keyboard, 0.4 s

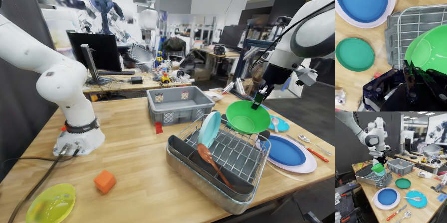R 376 279 482, -12 99 4, -73 -6 -68, 4. Camera 527, 1 55 84, 100 -3 0

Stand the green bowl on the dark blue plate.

> a1 r1 x4
